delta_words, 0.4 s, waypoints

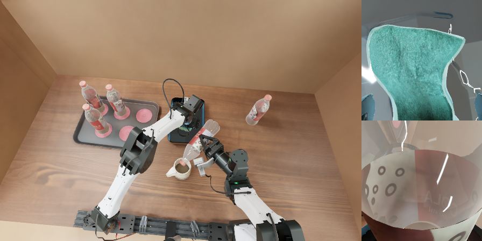R 106 718 297, -59 19 79, -24 -97 5, 62. L 50 868 471, 9 92 38, 97 1 -23, 91. Camera 895, 2 88 48, 100 -2 0

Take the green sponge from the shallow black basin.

R close 13 L right 1 down 15 away 7 cw 1 close 1
